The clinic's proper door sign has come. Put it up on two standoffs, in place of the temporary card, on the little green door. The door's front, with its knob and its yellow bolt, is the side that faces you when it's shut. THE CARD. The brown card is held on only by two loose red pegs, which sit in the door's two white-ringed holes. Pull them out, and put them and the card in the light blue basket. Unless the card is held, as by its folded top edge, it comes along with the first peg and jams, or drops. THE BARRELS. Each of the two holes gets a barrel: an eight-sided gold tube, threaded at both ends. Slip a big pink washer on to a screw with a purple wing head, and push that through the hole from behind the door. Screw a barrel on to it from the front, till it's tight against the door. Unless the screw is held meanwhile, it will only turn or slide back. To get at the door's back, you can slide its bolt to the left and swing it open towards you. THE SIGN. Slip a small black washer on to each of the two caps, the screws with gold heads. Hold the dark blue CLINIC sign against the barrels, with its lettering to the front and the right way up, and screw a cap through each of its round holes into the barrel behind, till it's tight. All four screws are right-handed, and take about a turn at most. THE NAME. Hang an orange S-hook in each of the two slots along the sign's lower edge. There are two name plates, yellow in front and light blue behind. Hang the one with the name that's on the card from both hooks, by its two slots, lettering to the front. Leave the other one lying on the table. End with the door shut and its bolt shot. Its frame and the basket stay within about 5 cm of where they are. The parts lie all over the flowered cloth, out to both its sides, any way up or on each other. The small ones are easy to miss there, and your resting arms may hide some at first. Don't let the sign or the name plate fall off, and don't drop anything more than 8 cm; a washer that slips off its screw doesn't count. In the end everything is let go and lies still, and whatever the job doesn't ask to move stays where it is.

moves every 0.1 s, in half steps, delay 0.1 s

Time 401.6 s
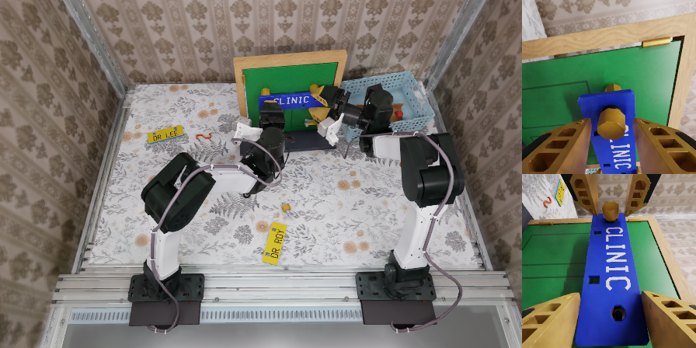C560 R530684416411499545501400500058 L500683409492501600512401502041

L501494498
L501494498
L498496499
hold
hold
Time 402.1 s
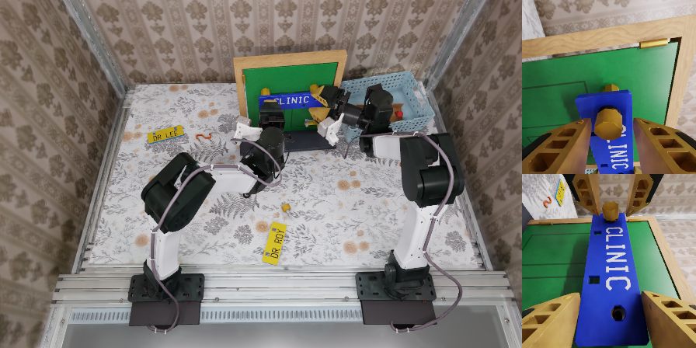C560 R530684416411499545501400500058 L500682409492500600511401501041

hold
hold
L498498493499500502505
L496496485499500502505
L494496481
L491494478
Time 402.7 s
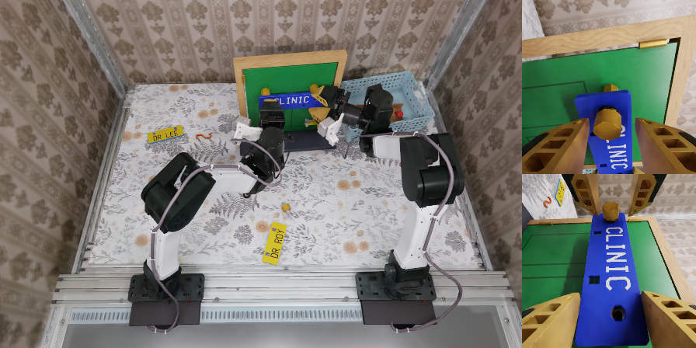C560 R530684416411499545501400500058 L500682409492499600510401500045

L491492476
L492494477
L490492480
L489492482
L489494482
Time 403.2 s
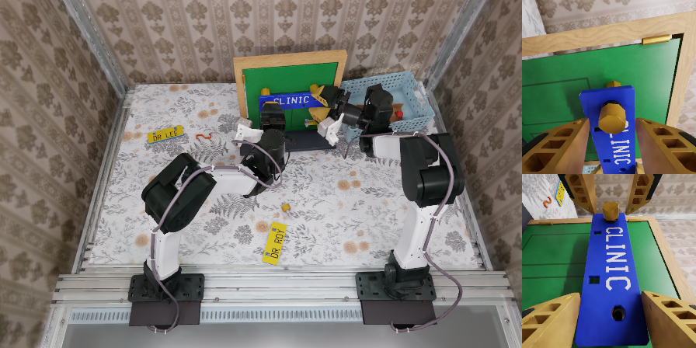C560 R530684416411499545501400500058 L500683408493500600511401501045

L490496483
L490496483
L492496484
L489498484
L491498486
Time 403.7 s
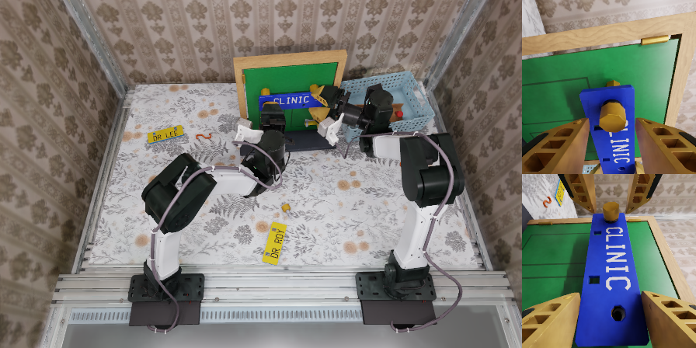C560 R530684416411499545501400500058 L501683408493500600511401500045

L491500486
L491498486
L492496487
L492486491
L494484495
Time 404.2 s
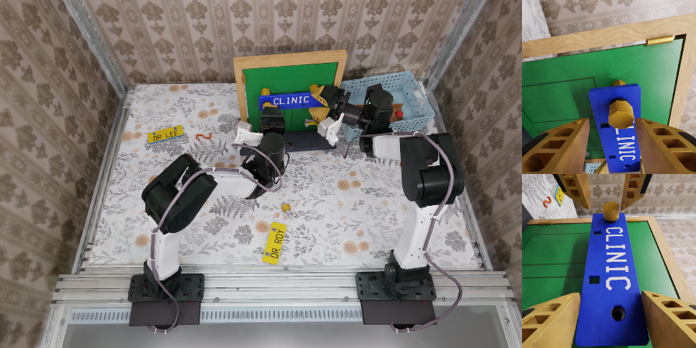C560 R530684416411499545501400500058 L500685406493501600512401502045

L497486498
L498496499
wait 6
L499502504
L498502509
L500502510
L500502513
L502502514
L501502516
L504502518
L504502521
L503502522
L504500525
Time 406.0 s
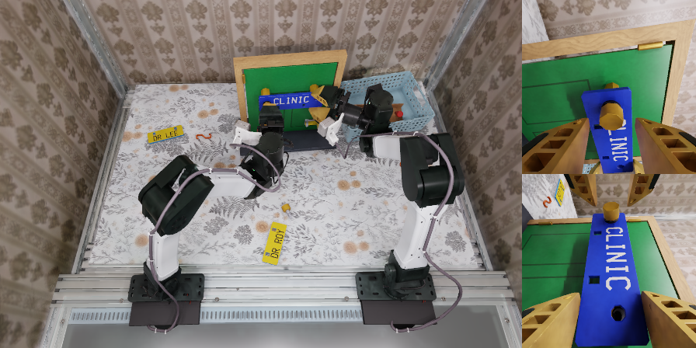C560 R530684416411499545501400500058 L499682406492500600511401501045

L506502525
L509502522
L510506520
L508508519
L508508519
L510508520
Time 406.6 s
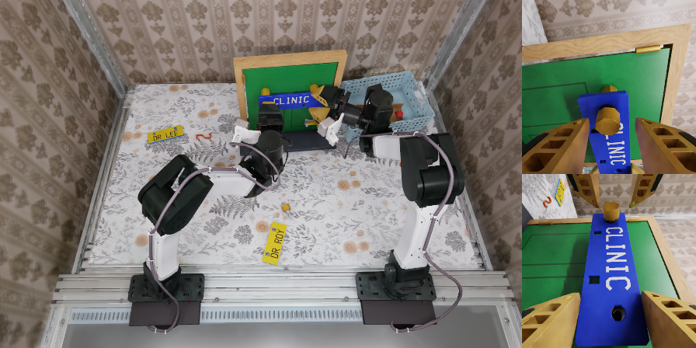C560 R530684416411499545501400500058 L499681407491499600510400500045

L508512516
L507520510496500505500
L506520505495500504500
L503514502
L500504500
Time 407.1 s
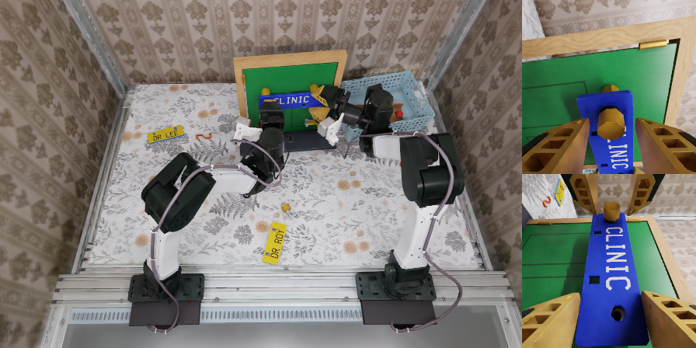C560 R530684416411499545501400500058 L500682409492500600511401500045

hold
hold
hold
hold
L500496500501500498460
L500496500501500498460
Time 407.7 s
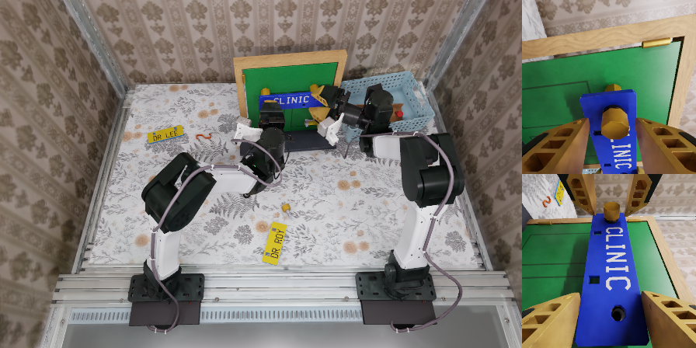C560 R530684416411499545501400500058 L500683409492500600511401501036

L500498500501500498475
L500498500501500498477
L500498500501500498477
L498498499501500498477
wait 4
L500498500496498542490
L499500502494498585490
L499500502491498623490
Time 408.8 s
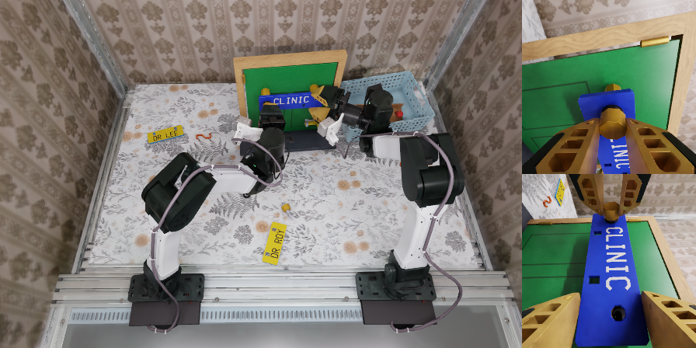C560 R530684416411499545501400500058 L500683409492500600519402502024

L499500502489498642490
L499498502489498652490
L499498502489498656490
L500498503489498642490
L502496501491500626490
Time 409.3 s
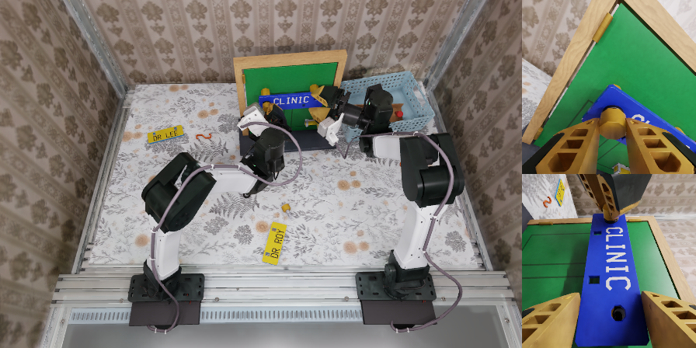C560 R530684416411499545501400500058 L499683409491500600584446508024

L503496502492500614490
L503496502491500606490
L503496502492500601490
L506496502493502600490
L506496502493502600490
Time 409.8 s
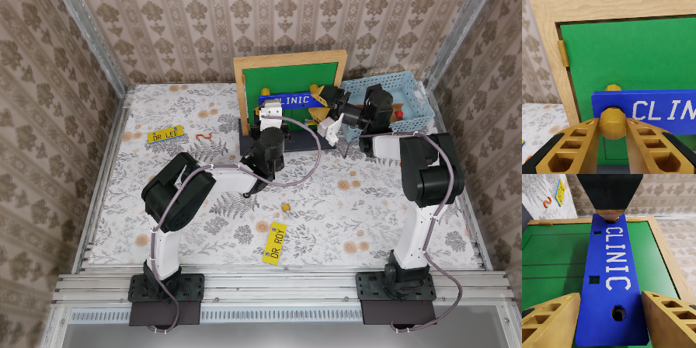C560 R530684416411499545501400500058 L498683409490500600599508510024

L506496502492502598490
L506496502493502597490
L506498502492502598490
L508498503492502598490
L508498503492502598490
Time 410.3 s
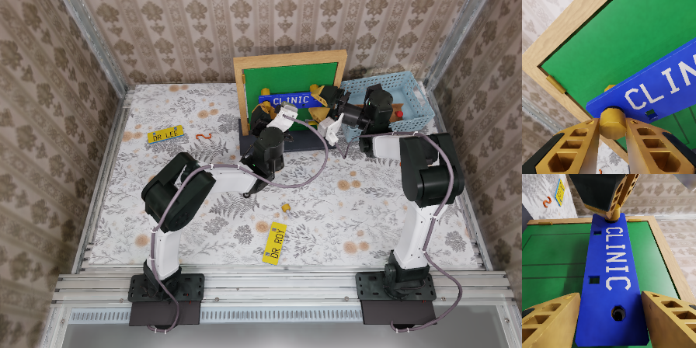C560 R530684416411499545501400500058 L497682410490499599579561509024

L508498503492502598490
L508498503492504598490
L508500503492504598490
L509500502492504598490
L509500502490502597490
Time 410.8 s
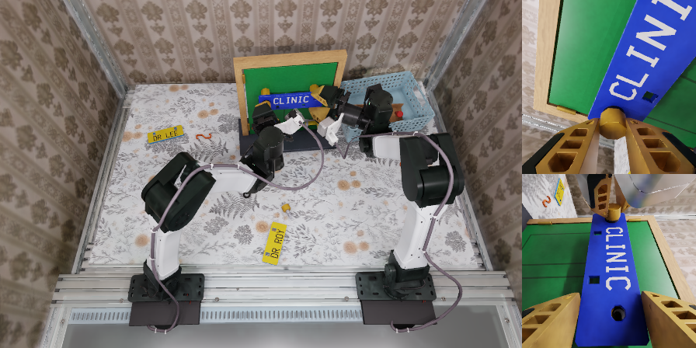C560 R530684416411499546501400500058 L497681410490498600534594505024

L509502502490502597490
L509500502490502600490
L507500500491502603490
L507500500492502588490
L506500502493500572490
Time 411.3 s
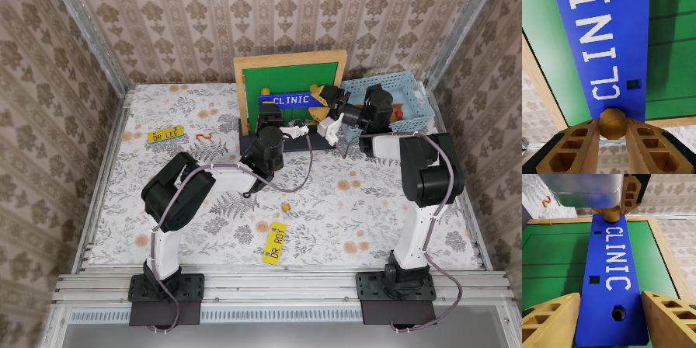C560 R530684416411499546501400500058 L497681410492498600487599501023

L500500500500500500490
L500500500500500500490
hold
hold
R500502500501500498516 L500500500500500500520
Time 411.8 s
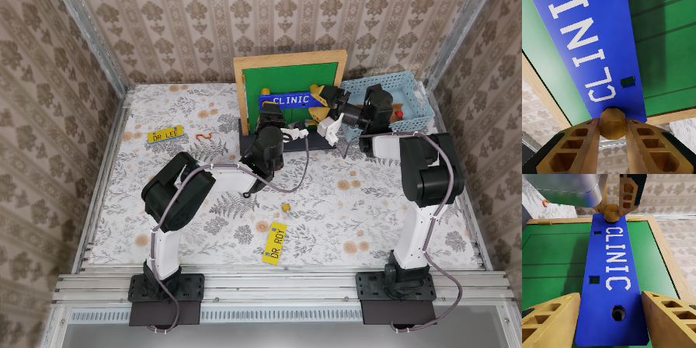C560 R530684416411499546501400500058 L497681410492498600473596499023

R500502500501498498516 L500500500500500500520
R500502500501498498515 L500500500500500500517
hold
hold
hold
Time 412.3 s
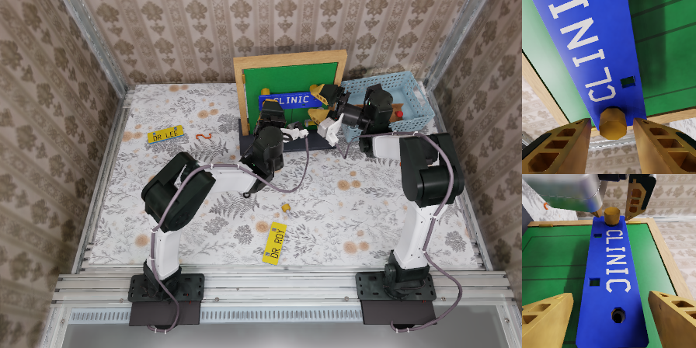C560 R529684415410499544501400500073 L497681410492498600473596499041

L501500496
L500500493
L500500493
L500500493
L499500494
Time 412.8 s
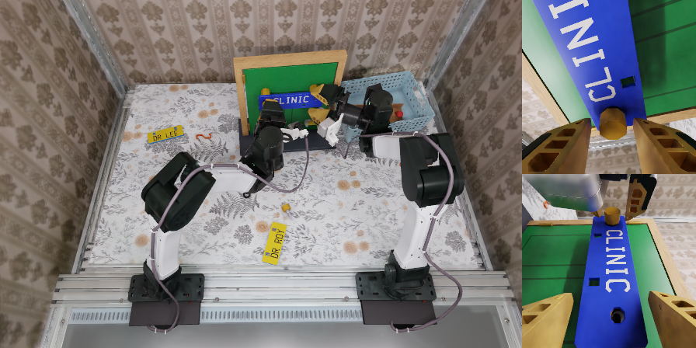C560 R529684415410499544501400498073 L497681410492498600473596499041

L499500494
R499504502 L499500494
R499504502 L496500495
R502504501 L495500496
R502504501 L495500496
R502504501 L497500498
L497498498
L498494499
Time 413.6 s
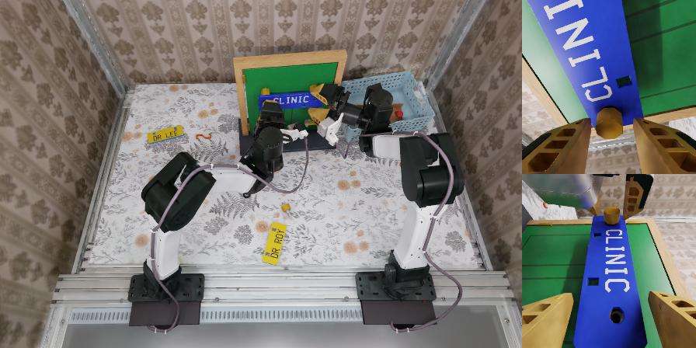C560 R529684415410499544500400499073 L497682410492499600472596499041

L498494499
L498494499
L498494499
L498494499
L498494499
L498494499
L498494499
L498494499
L498494499
L498494499
L500494500
L500494500
L500496500
hold
